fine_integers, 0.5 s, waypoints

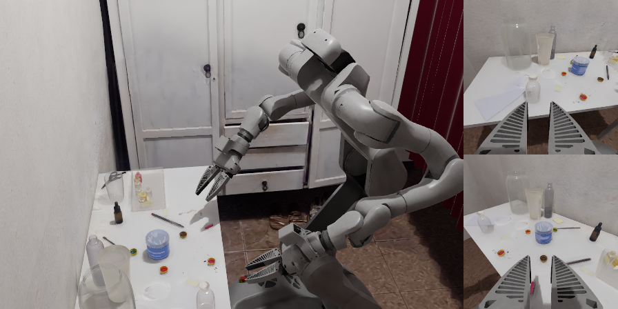R 339 -170 138, 76 35 -56, 42 -91 0, 40. L 339 231 138, 76 -35 -55, -42 -91 0, 41. Base. Camera 806 1209 1299, -32 -76 -56, -92 38 0
33938,-16963,13795,-25460,-5630,-13634,4043,33922,23051,13815,25435,-5565,13641,4108,0,0,0

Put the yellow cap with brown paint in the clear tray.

33929,-17002,13764,-25455,-5635,-13592,4171,33916,23079,13766,25475,-5598,13604,4249,2030,1346,206
